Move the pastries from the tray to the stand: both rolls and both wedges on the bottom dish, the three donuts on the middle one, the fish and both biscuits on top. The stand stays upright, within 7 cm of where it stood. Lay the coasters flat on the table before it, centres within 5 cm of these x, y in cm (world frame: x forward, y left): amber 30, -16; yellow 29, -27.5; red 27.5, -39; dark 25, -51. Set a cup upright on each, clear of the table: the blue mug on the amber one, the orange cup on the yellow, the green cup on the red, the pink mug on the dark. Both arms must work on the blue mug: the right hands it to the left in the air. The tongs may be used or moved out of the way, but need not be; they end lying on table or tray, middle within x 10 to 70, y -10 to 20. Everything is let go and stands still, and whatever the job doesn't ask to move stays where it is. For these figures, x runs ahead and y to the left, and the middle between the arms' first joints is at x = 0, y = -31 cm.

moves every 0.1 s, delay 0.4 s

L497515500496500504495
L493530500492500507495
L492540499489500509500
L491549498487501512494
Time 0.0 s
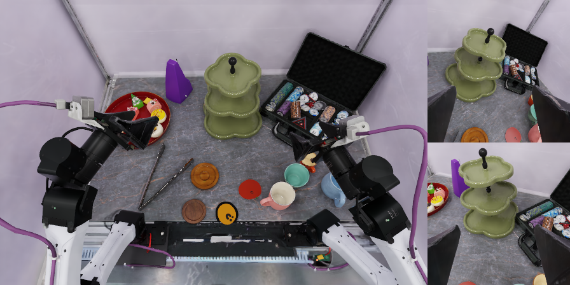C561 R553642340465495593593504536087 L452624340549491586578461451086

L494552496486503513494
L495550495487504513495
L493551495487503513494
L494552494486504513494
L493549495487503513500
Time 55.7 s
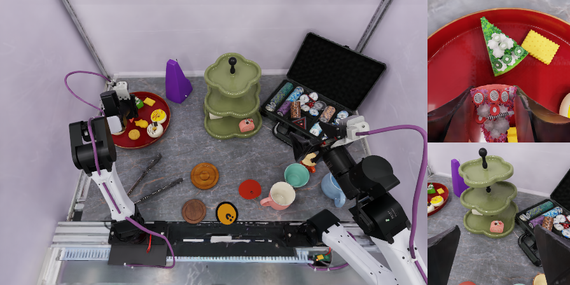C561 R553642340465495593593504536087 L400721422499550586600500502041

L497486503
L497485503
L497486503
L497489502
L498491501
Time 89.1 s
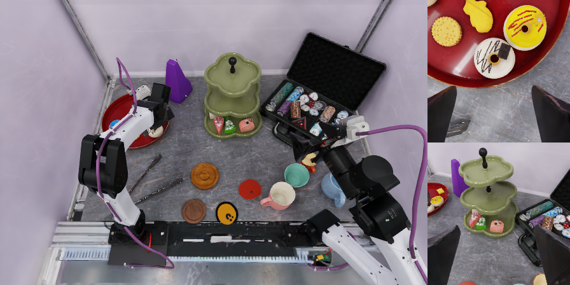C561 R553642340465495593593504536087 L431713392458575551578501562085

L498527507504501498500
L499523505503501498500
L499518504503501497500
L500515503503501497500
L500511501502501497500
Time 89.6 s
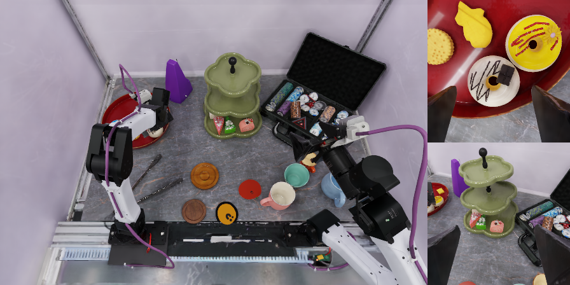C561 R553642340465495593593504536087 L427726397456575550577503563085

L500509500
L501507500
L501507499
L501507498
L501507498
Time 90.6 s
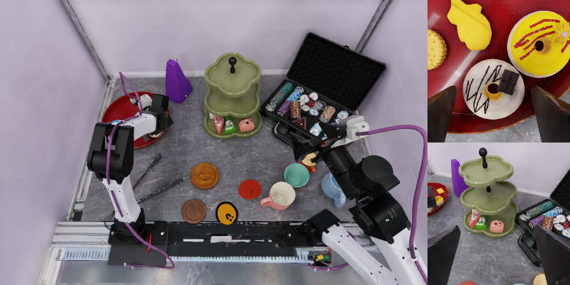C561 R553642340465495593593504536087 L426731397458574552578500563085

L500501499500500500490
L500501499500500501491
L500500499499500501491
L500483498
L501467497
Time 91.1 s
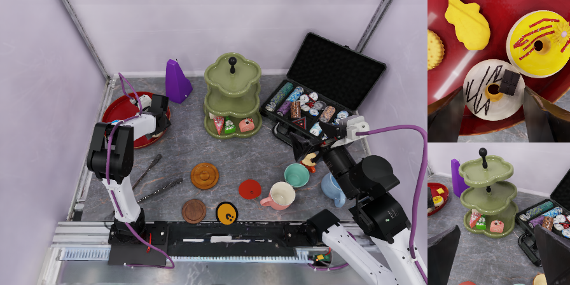C561 R553642340465495593593504536087 L427731397459574553578499563062

L503451495
L506435494
L505442496503499500490
L504457496503499500490
L503477495
L502488495
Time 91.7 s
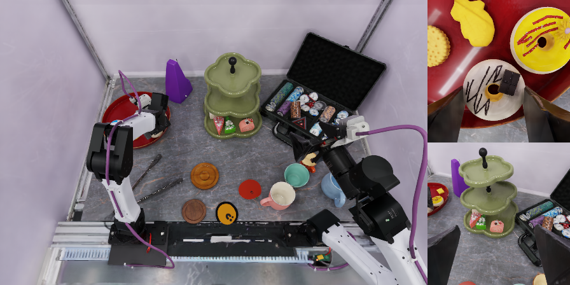C561 R553642340465495593593504536087 L426728396458576550578502562062

L503487498
L503486501503499500490
L503486502504499500490
L501485504504499500490
L500487504504499500490
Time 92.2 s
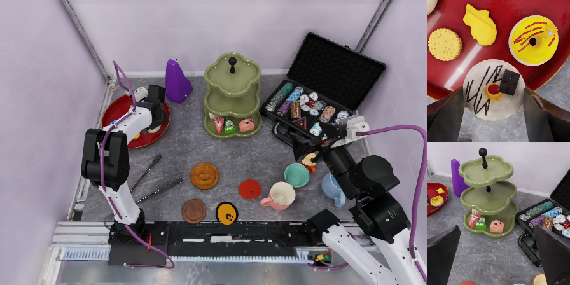C561 R553642340465495593593504536087 L427719395458576550578502562062

L499491503
L499498501
L499502499
L499503499
L500503499
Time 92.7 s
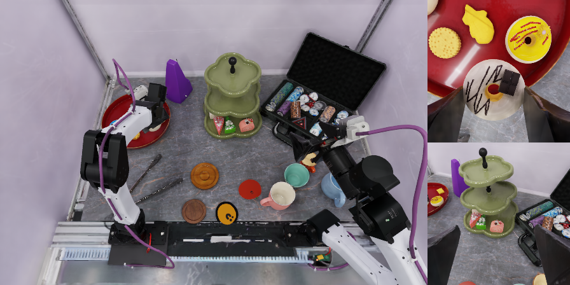C561 R553642340465495593593504536087 L428715395458575552578500563062

L500503499
L500503499
L500503499
L500503499
L500503499
L500503499
L511497499502507501490
L523492498506515501490
L534486498509521501490
L540477501512525500490
L543472507514526499490
L543474507514527498490
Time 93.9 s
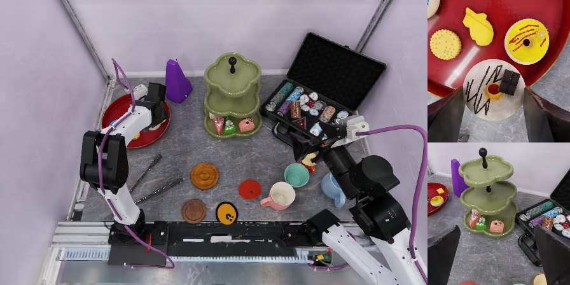C561 R553642340465495593593504536087 L429715395459574553579500562062

L544478505513528499490
L545479504512528499490
L546477505513529499490
L546475506513529498490
L546475505514529498490
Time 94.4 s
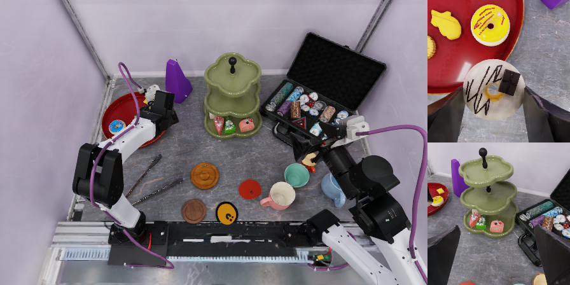C561 R553642340465495593593504536087 L441709392474566570592495539062

L547474504514529498490
L549473503514530499490
L549473502514530499490
L549472501515530499490
L549472500515530498490
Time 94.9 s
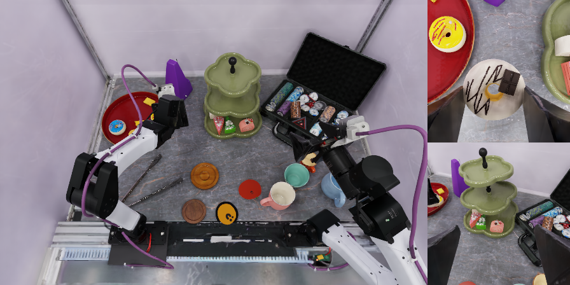C561 R553642340465495593593504536087 L457702392499556583600493506062

L549472499515531498490
L550470500515531498490
L551471503515530498490
L553473507515529498490
L551477516513524498490
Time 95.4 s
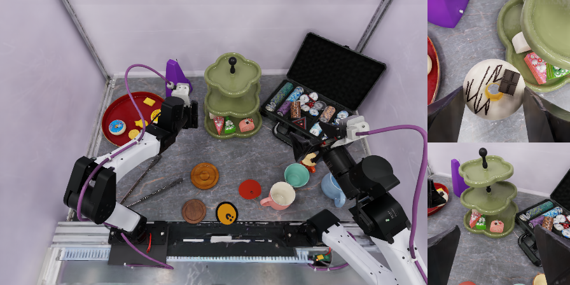C561 R553642340465495593593504536087 L471695391525545586597495475062

L549481524511520498490
L542486529508514498490
L536488529507510497490
L527489521506508497490
L524491519505507497490
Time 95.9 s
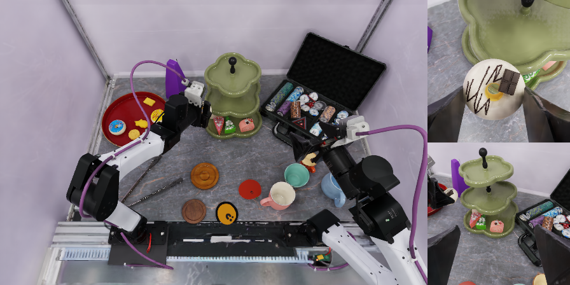C561 R553642340465495593593504536087 L484691393545537581588498452062

L523492517505506497490
L523491517505506497490
L520496513505506497490
L516499509504506497490
L514500508504505497490
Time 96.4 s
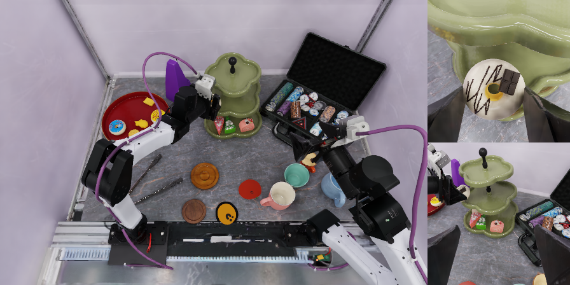C561 R553642340465495593593504536087 L492691401549535580585500447062

L513500507504505497490
L512501506504505497490
L512503504504505497490
L511505503503505498490
L510506502503505498490
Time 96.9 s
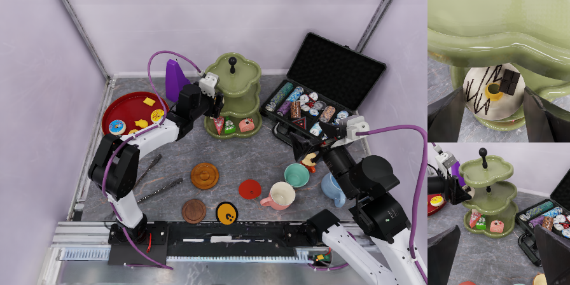C561 R553642340465495593593504536087 L494693404550534580585500447062

L509507500502505499490
L509506500501505499490
L509505500501505499490
L509504500501505499490
L509504500501505499490
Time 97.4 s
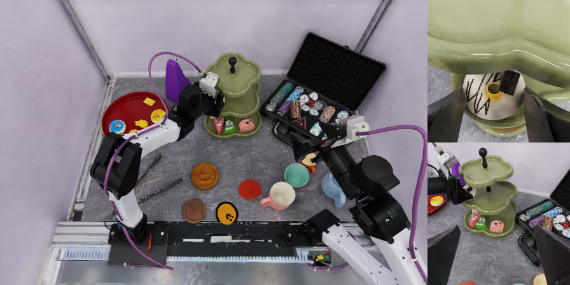C561 R553642340465495593593504536087 L495693405550532580585500447062

L508504500501505499490
L506502500501504499490
L504499500
L502499500
hold
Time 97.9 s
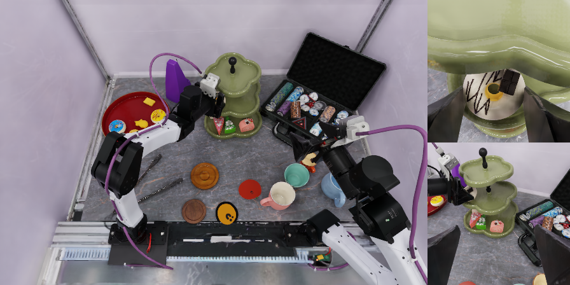C561 R553642340465495593593504536087 L496694405552532579584500445062

hold
hold
L498501500
L499501500
L499501499
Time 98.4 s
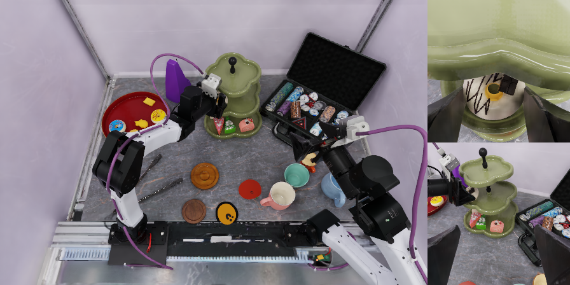C561 R553642340465495593593504536087 L498694405555530578582500443062

L499501500
L499501500
L499501500
L499501500500499501519
L499501500500499501519
L499501500500499501516
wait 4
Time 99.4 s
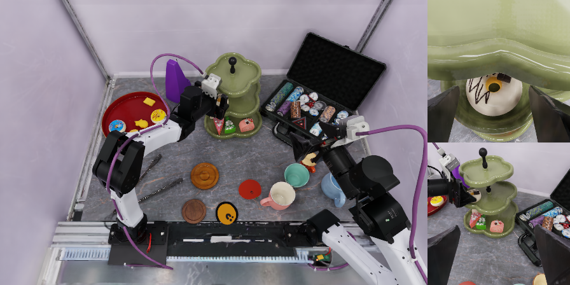C561 R553642340465495593593504536087 L498694405555530578582500443079

L491495488
L483488477
L477481467
L481475473
L477479480501502499500
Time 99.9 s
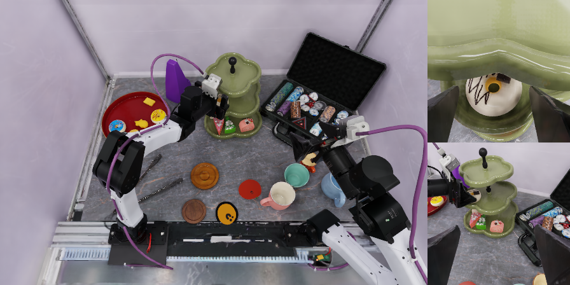C561 R553642340465495593593504536087 L498695405554530578582500443079

L472487486500504499500
L461501491498506501500
L455504498498508501500
L455503503500510500500
L472500500500511499500
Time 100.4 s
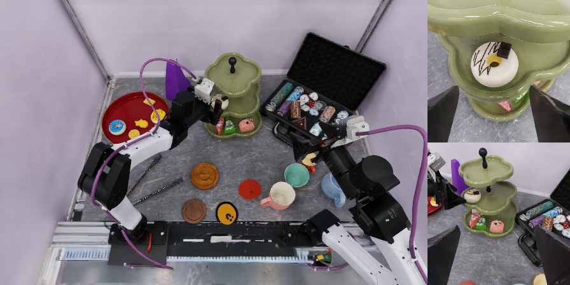C561 R553642340465495593593504536087 L491691395554531578582501443079

L475502498500513499500
L475502499501514499500
L468506502501514500500
L472507502500511500500
L473513501498512500500
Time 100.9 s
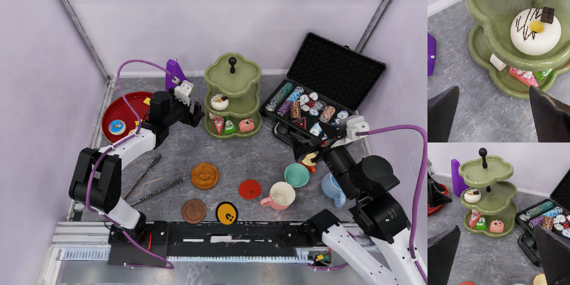C561 R553642340465495593593504536087 L474695398556535576580501441079

L474515500497514500500
L468515503498515500500
L472508504499512500500
L473503506501513499505
L475502505501514499505
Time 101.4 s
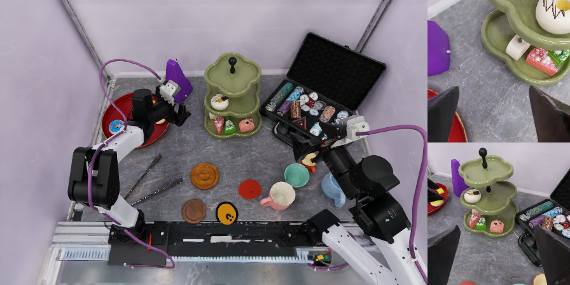C561 R553642340465495593593504536087 L461699400563536569573501432079

L469504507501515499500
L472504504500512499500
L472506502499512499500
L473506501499514498500
L469506503499514498500
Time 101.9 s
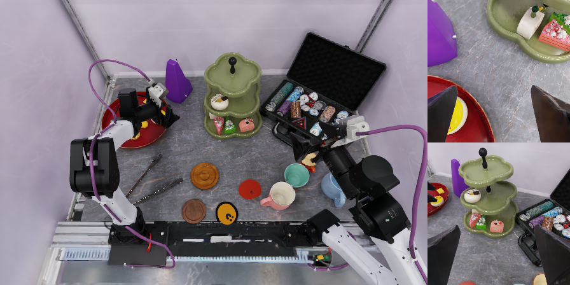C561 R553642340465495593593504536087 L449705403568538563568502426084

L473506501499512497500
L476505496498511497500
L484503494498511496500
L486500496498510496500
L488499496498509495500
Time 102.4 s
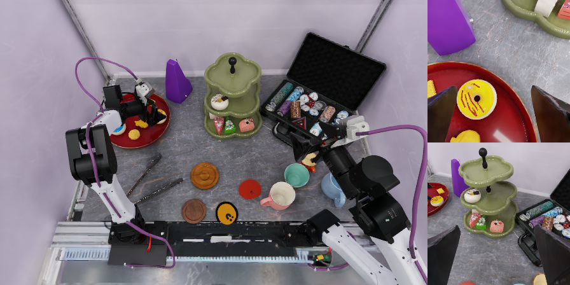C561 R553642340465495593593504536087 L435709408572541556561503421084

L488499495498507494500
L491497494498506494500
L494496494499505494500
L495495495499505494500
L494494497499505494500
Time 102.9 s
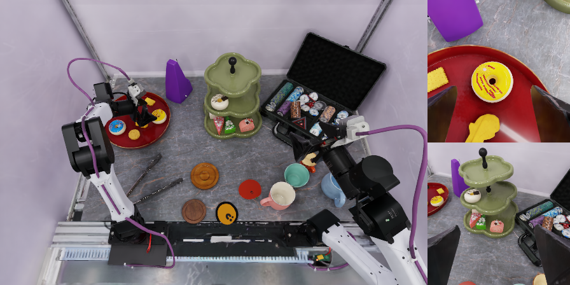C561 R553642340465495593593504536087 L427713409575544550554504416084

L493494498499504493500
L495493497499503493500
L498493494499502493500
L501491495499502493500
L502490496499502493500
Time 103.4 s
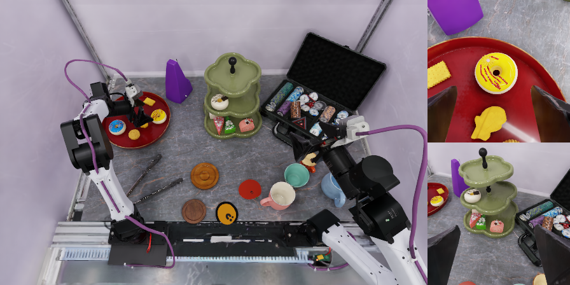C561 R553642340465495593593504536087 L423715410576545546550504414084

L502489497499502493500
L501489497499501493500
L501491497500501493500
L501494497499501494500
L502496498500501496500
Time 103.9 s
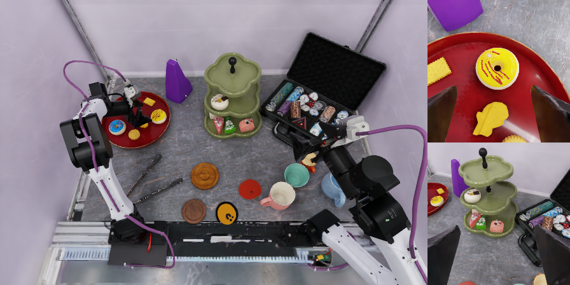C561 R553642340465495593593504536087 L422716409577545545549503413084

L502498499
hold
hold
hold
hold
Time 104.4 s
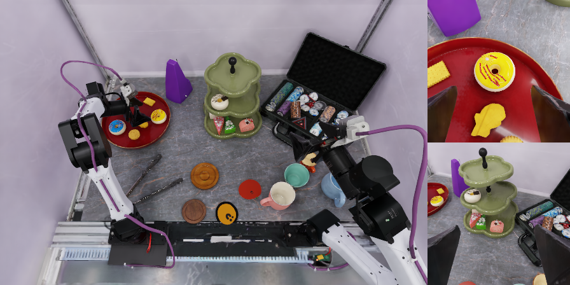C561 R553642340465495593593504536087 L422713409580540544548500412084

L509509509
L519516518
L523527522
L525538522
L519542515
L510541510499497502500
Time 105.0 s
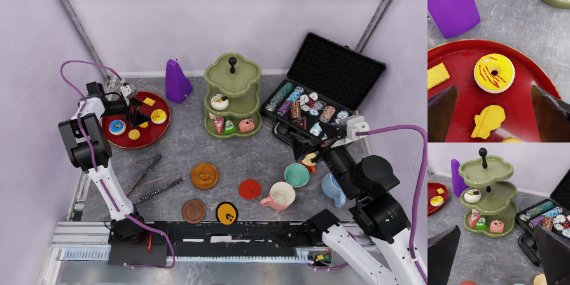C561 R553642340465495593593504536087 L423713410580539545548501412084

L504533506500496503500
L502526505501496504500
L502520505501497504500
L503517504500498504500
L502514503499498504500
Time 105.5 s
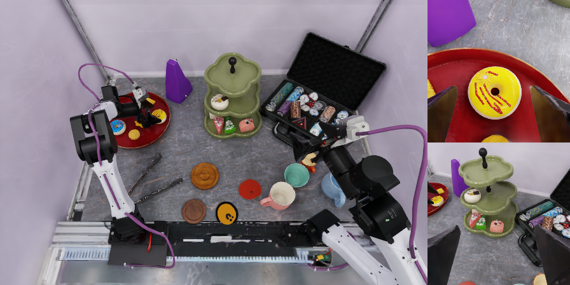C561 R553642340465495593593504536087 L430726414582538542547498412084

L502513501499498504500
L502511500499498503500
L502511500498498503500
L502509500498498503500
L502509500498498503500
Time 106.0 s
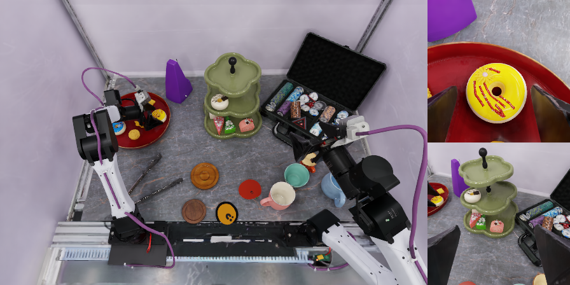C561 R553642340465495593593504536087 L431729415582538544547500412084

L502508500498498503500
L501506500
L499503501500499501469
L498500501500499500469
L499500500500500500477
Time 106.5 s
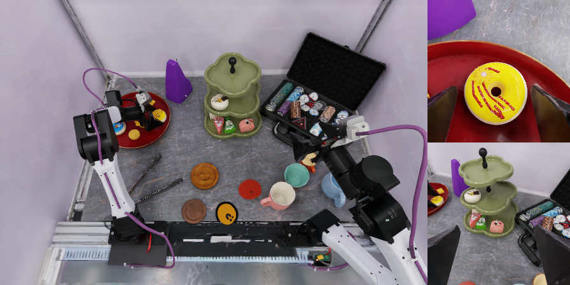C561 R553642340465495593593504536087 L432731414581540544548500412084

L499500500500500500488
L499500499500500500489
L499500499500500500489
L498483499
L497466498
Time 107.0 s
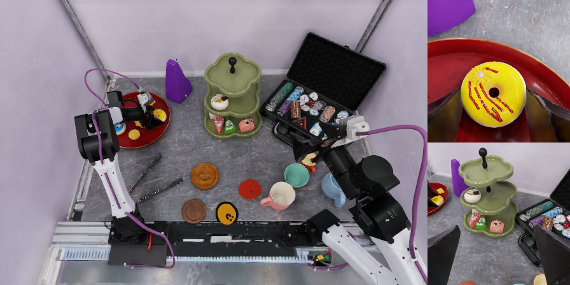C561 R553642340465495593593504536087 L432732414580541545549500413065

L494451496
L491435495
L492439499504501501490
L492450501506501501490
L494468500504500500490
L496480498
L497481499503500500490
L497481500504501500490
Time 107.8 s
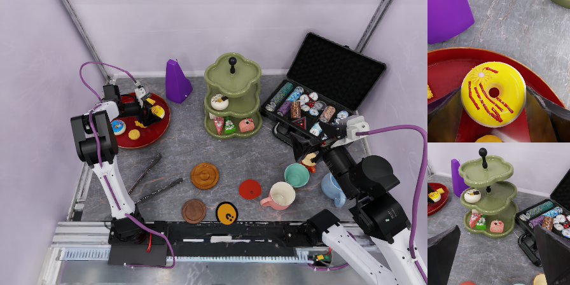C561 R553642340465495593593504536087 L431722413580542543549497413065

L497481501504501500490
L498481502505501500490
L499485503504501500490
L501491502503501499490
L502497501
